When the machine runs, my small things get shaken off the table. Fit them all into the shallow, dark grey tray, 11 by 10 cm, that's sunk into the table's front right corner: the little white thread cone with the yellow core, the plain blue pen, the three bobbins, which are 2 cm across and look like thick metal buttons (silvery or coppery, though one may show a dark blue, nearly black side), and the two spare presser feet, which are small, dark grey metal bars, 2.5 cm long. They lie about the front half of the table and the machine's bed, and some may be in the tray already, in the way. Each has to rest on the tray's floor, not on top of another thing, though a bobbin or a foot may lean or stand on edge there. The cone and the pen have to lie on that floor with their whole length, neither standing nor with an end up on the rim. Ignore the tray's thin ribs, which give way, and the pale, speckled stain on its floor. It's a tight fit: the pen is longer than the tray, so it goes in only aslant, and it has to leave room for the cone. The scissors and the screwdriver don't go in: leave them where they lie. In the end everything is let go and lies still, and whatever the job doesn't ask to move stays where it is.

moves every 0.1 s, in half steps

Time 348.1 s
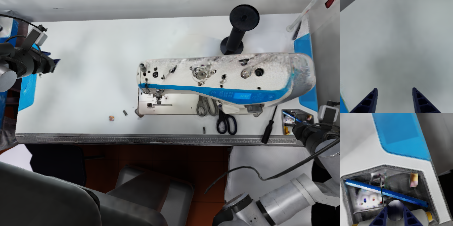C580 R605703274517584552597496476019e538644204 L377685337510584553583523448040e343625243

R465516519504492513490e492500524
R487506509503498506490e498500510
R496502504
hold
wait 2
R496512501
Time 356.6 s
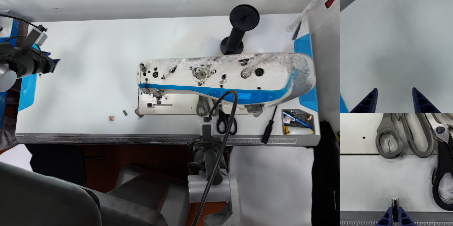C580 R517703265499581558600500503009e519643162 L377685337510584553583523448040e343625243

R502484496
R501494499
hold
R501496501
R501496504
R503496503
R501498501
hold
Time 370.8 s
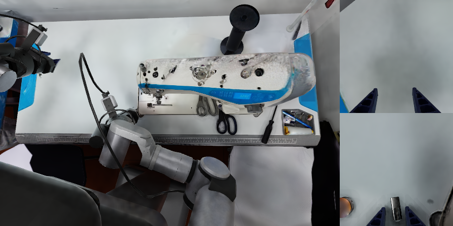C580 R439709285476585547590501544023e512646227 L377685337510584553583523448040e343625243

R503504503501498499476
R500502500500500500476
R500500500500500500490
R501502499499500499491
R499502499499500499491
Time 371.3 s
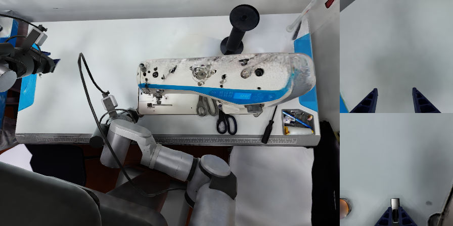C580 R439710286476585547590500545009e513645228 L377685337510584553583523448040e343625243

R499500499500500500491
R503488497
R502478496
R497480500
R500480497
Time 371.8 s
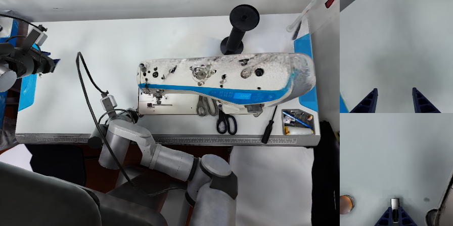C580 R439707285477585547590500545009e513645229 L377685337510584553583523448040e343625243

R503474492e514486517
R503470489e515484522
R502474493
R499486496
R499494499
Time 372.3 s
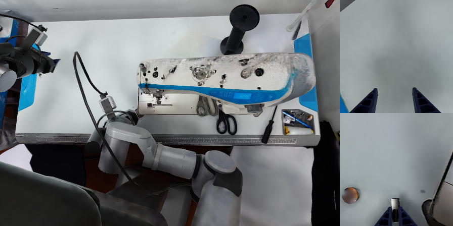C580 R440702283476585547590500545009e516643231 L377685337510584553583523448040e343625243

hold
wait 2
R499500496497500503491e500502497
R496502481490500507491e508508485
R497504465481498518491e517516465
R496500452475496526491e529520446
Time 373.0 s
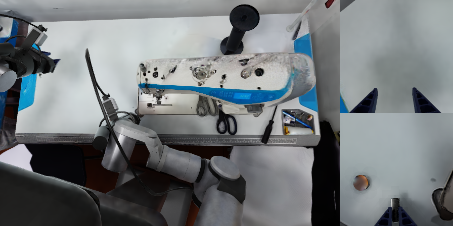C580 R440703277468587538588513546009e519645226 L377685337510584553583523448040e343625243

R502490449473498533491e534522430
R503476451477500540492e536522415
R516464458483504543491e539518404
R527450467490506545492e538510394
R542442477497508544492e536500389
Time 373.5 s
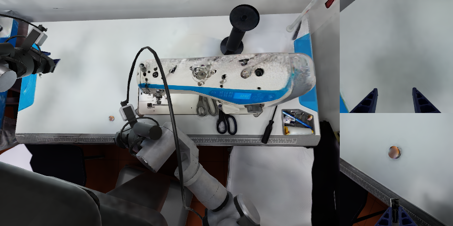C580 R443693265436573524575551542009e528648203 L377685337510584553583523448040e343625243

R556438484506510538492e534492389
R567436490512512530492e528482392
R567438490515512525492e522476403
R563444491515512519492e519474414
R555454492514510512492e512474431
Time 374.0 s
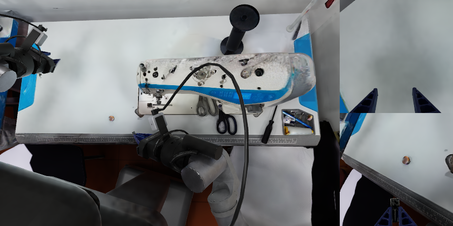C580 R458677261423552537564564543009e535644178 L377685337510584553583523448040e343625243

R543464493511508506492e509478451
R526480495508504503492e505486470
R510492499e500494489
hold
hold
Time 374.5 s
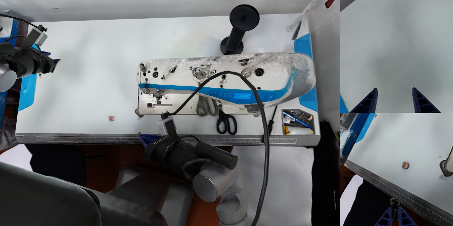C580 R463674261423548541563563545009e537640172 L377685337510584553583523448040e343625243

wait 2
R525518501494504497492e509494497
R595564505482516484492e534476493
R691610505470530471492e563450488
R773616503465542462492e581426487
R833590499466550455492e588408492
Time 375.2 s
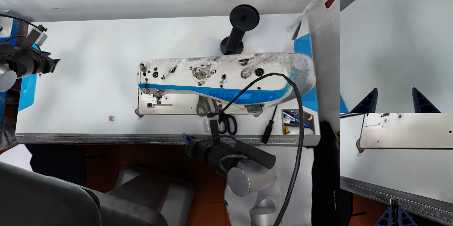C580 R498692261442569543580556519009e548631170 L377685337510584553583523448040e343625243

R704540499483532472492e550444498
R704506499487532474492e542440499
R762478494487542468492e555418503
R766454501494542464492e549416506
R656460500498524480492e527448505
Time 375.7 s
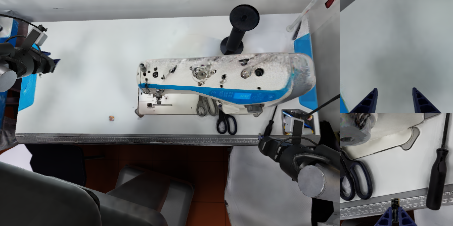C580 R566691261482586547594530481009e562611170 L377685337510584553583523448040e343625243

R561482501499510493492e510480505
R513498499
hold
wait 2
R513504505500502497492e500504506
R540510517500506494492e499518517
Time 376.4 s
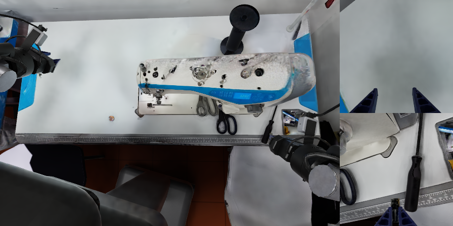C580 R573690262487587547594526477009e563610172 L377685337510584553583523448040e343625243

R568518532502512493492e499534537
R585526544500516492492e497544552
R585534547499518493492e495548568
R570538549496516496492e492546579
R551542546493514498492e490538583
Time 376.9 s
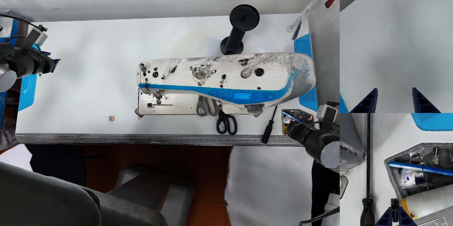C580 R593698272499589546591519464009e562620187 L377685337510584553583523448040e343625243

R530538543493510501492e489528579
R512532533494506503492e489518565
R501518521497504503492e493510539
R500508508e497502517
hold
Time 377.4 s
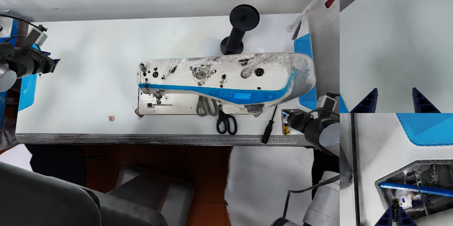C580 R595704278500590543589519459009e560624199 L377685337510584553583523448040e343625243

hold
hold
hold
R499510501
R499524499
R497524497
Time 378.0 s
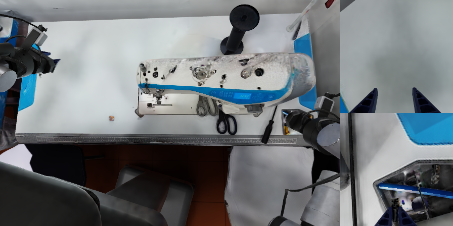C580 R595707278500590543589519459009e559625199 L377685337510584553583523448040e343625243

R499522499
R500524503
R499518499
R499512499
R500512500
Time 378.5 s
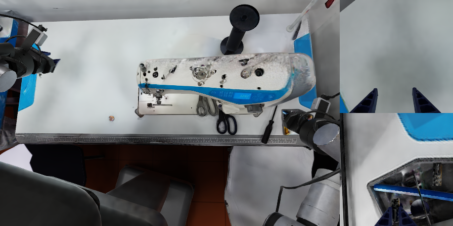C580 R595711278500590543589519459009e558627201 L377685337510584553583523448040e343625243

R500510500
R500506500
R500504500500500500514
R500502500499500501507
hold
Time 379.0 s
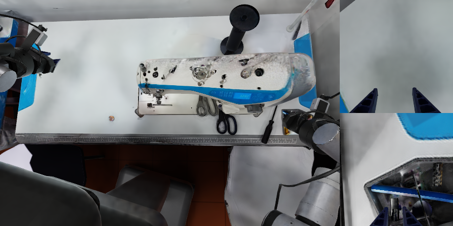C580 R595712278500590543589519459017e558627202 L377685337510584553583523448040e343625243

hold
hold
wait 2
R499490499
R499478499
R503474500
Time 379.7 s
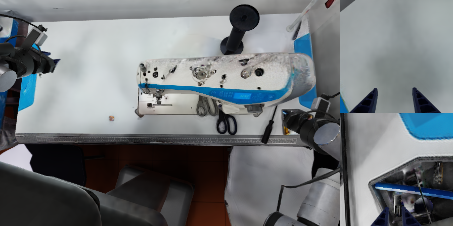C580 R595710278499591542589520459016e559626201 L377685337510584553583523448040e343625243

R501474499501500499518
R502472496501500499518
R503470494500500500510
R503470494
R502476496
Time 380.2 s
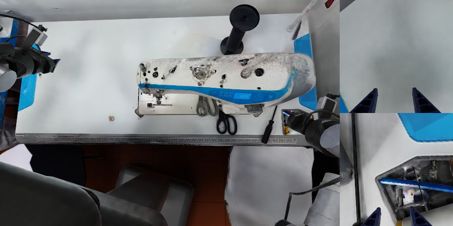C580 R595703277500591543589519459033e560624197 L377685337510584553583523448040e343625243

R501488499
hold
hold
hold
R502496496500500497500e503496492
R501486483500496494500e508488473
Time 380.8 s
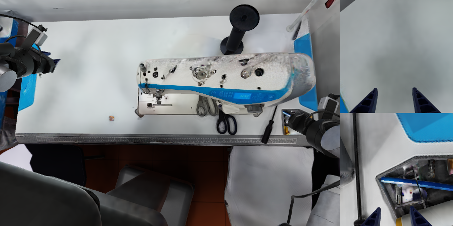C580 R595702276500590543589519459033e561623196 L377685337510584553583523448040e343625243

R491478464496488493500e513476455
R476476448492484491500e516464441
R453480437490480493500e517452433
R426486429486476497500e515444434
R408494422484474501500e513442444
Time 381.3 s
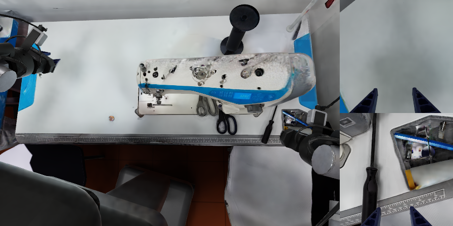C580 R584696261499594535596511474033e565612181 L377685337510584553583523448040e343625243

R404500423484476504500e509446454
R416504431484480507500e507456469
R444502457490486507500e505472485
R478502482496496501500e502488493
R494502497
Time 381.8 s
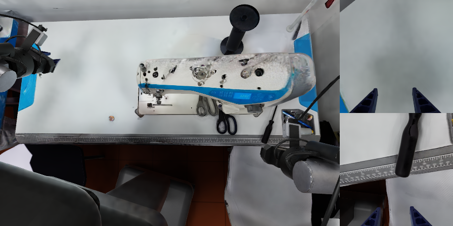C580 R569696249492596526598512484033e567604174 L377685337510584553583523448040e343625243

hold
hold
hold
R479508503501494501500e497508500
R417526514505476506500e491528503
R335538531514454512500e483554508
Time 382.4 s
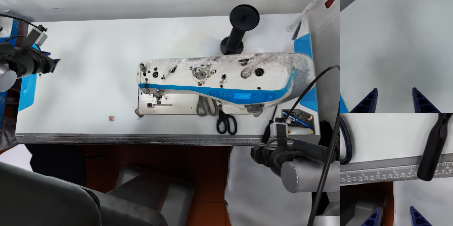C580 R557700251487595527599515497033e565608175 L377685337510584553583523448040e343625243

R264530543522440518500e474574516
R215498547532432522500e465582524
R200458542542430524500e462580530
R222426530543436526500e462570533
R276414512539450524500e466556531
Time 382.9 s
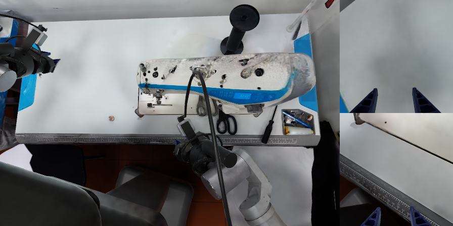C580 R489693261451578538579522557033e557626181 L377685337510584553583523448040e343625243

R364436504526472516500e478532518
R446472498510488507500e491512508
R490494501
hold
hold
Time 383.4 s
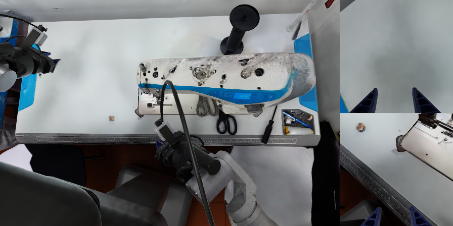C580 R477687261443573539573522565033e554630183 L377685337510584553583523448040e343625243

hold
R494506508e491510505
R478524520501502499500e474530516
R451544532503502497500e452552531
R418558538504500496500e430566548
R391558541507494493500e413568562
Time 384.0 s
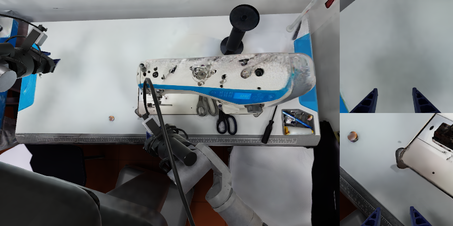C580 R464696269446573543574516566033e542641191 L377685337510584553583523448040e343625243

R369550535509488492500e401562570
R359534530512486489500e400548571
R366518521515484489500e406532563
R391504512516484491500e425518548
R435502503510490493500e454508529
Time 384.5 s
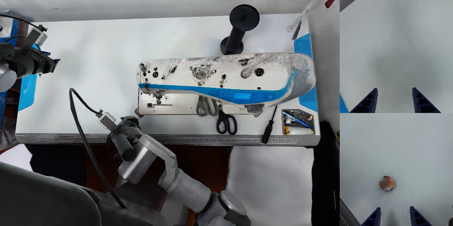C580 R433701276447572545566501575033e521651205 L377685337510584553583523448040e343625243

R475502499503496497500e481502512
R496504498
hold
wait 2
R493510504
R486518508
